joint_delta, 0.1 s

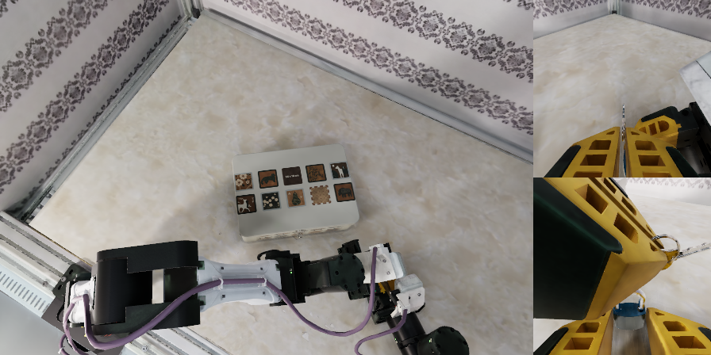R joints 6 117 15 81 -37 -12, 327 -170 18, 68 67 -30, 70 -71 0, 23. L joints -56 125 69 33 -5 -3, 341 -164 67, 60 -70 -39, -76 -65 1, 1. Camera 164 12 752, 30 16 -94, 49 -87 1

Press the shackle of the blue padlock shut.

R500500499501500500493 L506527519501505510499
